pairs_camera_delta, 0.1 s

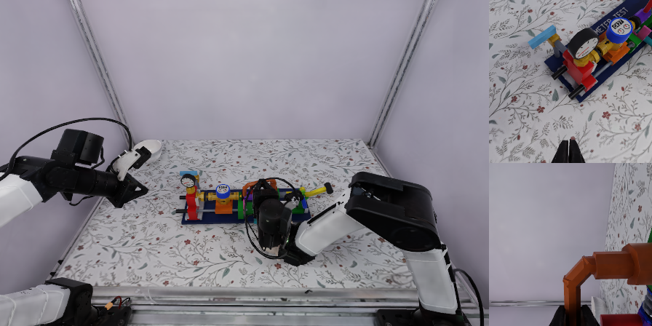R 54 63 705, -5 -66 75, 0 75 66, 11. L -272 74 626, 45 23 86, 76 42 -51, 0. Camera 660, -2 -77 -64

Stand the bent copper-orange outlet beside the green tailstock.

R: position x=-1 y=+0 z=-6 rotation rx=+0.3 ry=-8.7 rz=-6.0 grip=-11 | L: position x=+0 y=+0 z=+0 rotation rx=+0.0 ry=-0.1 rz=-0.1
